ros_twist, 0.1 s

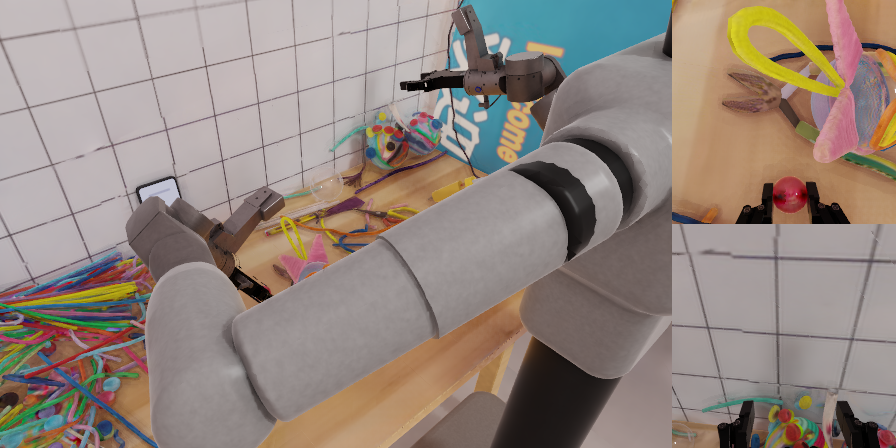R 574 -238 254, 95 13 -28, 13 -99 0, 70. L 416 293 34, 11 -51 -85, -98 -19 -1, 28. Camera -137 569 645, 62 -50 -60, -63 -78 0

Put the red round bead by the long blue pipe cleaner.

right_twist: {linear: {x: 0.000, y: 0.000, z: 0.000}, angular: {x: 0.00, y: 0.00, z: 0.00}}
right_gripper: {position: 0.070}
left_twist: {linear: {x: 0.005, y: -0.005, z: -0.038}, angular: {x: 0.00, y: -0.03, z: 0.01}}
left_gripper: {position: 0.019}
